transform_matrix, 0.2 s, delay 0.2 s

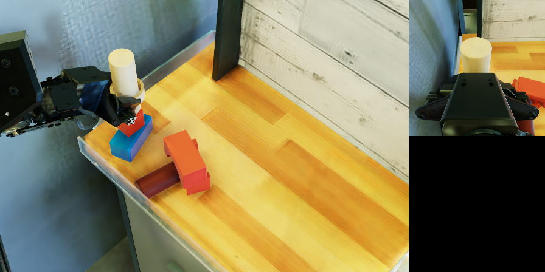R 274 284 93, 85 4 -53, 4 -100 -1, 40. Camera 23 -139 670, 39 44 -81, 74 -67 0
matrix: 0.526 0.044 0.850 0.274 0.012 -0.999 0.044 0.284 0.851 -0.013 -0.526 0.093; gripper: 0.040

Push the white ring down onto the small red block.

matrix: 0.525 0.045 0.850 0.273 0.016 -0.999 0.043 0.285 0.851 -0.009 -0.525 0.080; gripper: 0.000
